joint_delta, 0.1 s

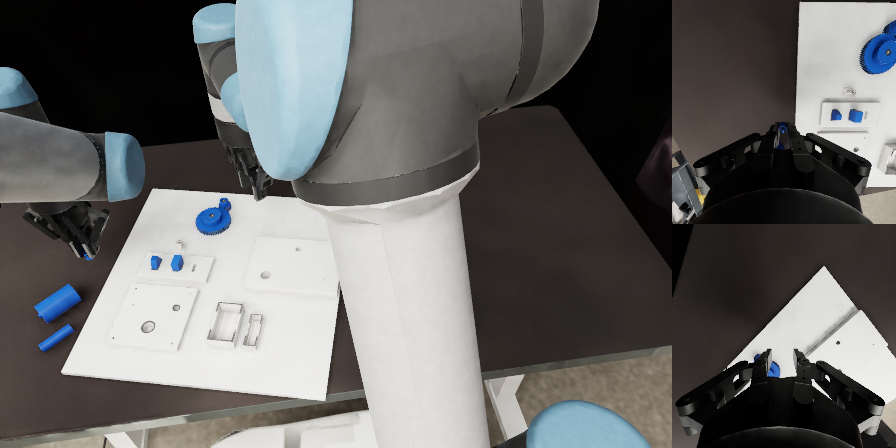R joints -165 -63 97 -124 -90 76, 557 42 84, -1 0 -100, -87 -50 1, 34. L joints -188 -78 122 -134 -90 7, 481 317 65, -1 0 -100, -26 -97 1, 12. Camera -127 -14 708, 67 -8 -74, -15 -99 -2

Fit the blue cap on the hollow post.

R438422605467500318499 L428479479536500429488
